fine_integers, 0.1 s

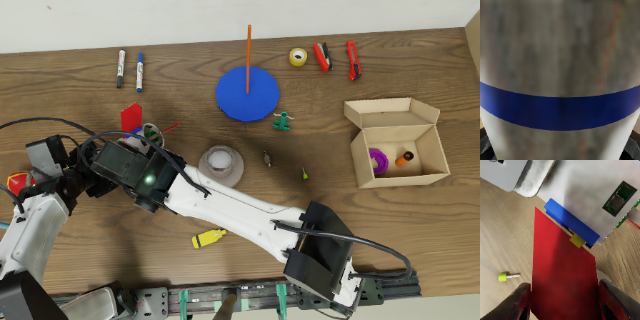R 288 141 179, 47 18 -86, 81 -48 34, 44. L 338 290 96, 58 -16 -80, -77 -43 -47, 69. Camera 54 -25 835, 34 -2 -94, -7 -100 0
28759,14147,17855,25051,15459,7837,4370,33808,29012,9630,-23407,15569,-8908,6862

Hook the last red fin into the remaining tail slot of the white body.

28706,13737,18278,24763,15184,7973,0,33708,28365,9550,-23333,15966,-9133,2814
